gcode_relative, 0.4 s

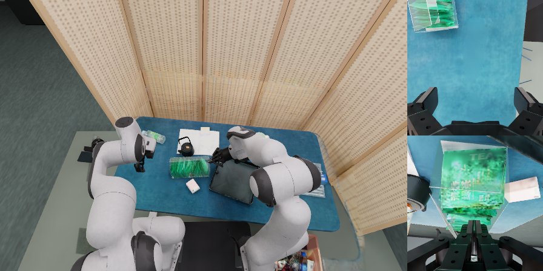R 444 33 143, -10 78 -62, -98 -19 -7, 1. L 319 368 304, -2 -3 -100, -100 0 2, 85. Camera -133 48 1233, 57 3 -82, 8 -100 2

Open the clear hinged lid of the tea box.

T1 G91 G1 X50.1 Y7.8 Z17.0 A0.4 B-13.5 C11.5 S0.0
T2 G91 G1 X0.1 Y0.0 Z0.9
